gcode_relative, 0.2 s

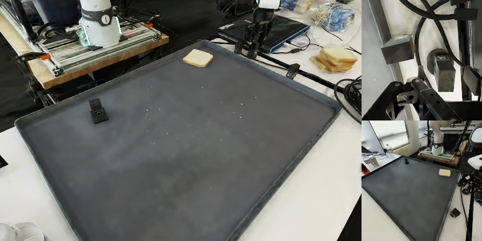R 474 438 39, 0 0 -100, 16 99 0, 57. Camera 893 -380 466, -50 48 -72, 67 74 3

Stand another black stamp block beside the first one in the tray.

G91 G1 X0.6 Y0.1 Z-0.9 A-0.1 B-0.1 C0.1 S16.9
